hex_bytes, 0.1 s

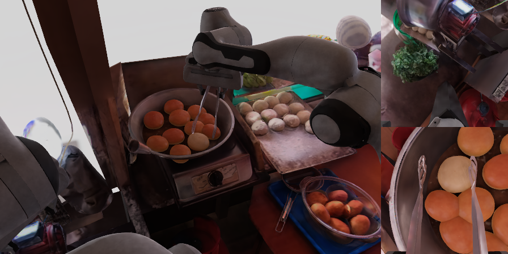R 75 682 920, 1 99 -12, -94 5 33, 55. L -307 576 342, 1 100 0, 50 0 87, 78. Camera 983, 0 67 74, 100 0 0

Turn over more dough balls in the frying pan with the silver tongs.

7EF8008217FD8338064FE800800800800800800000
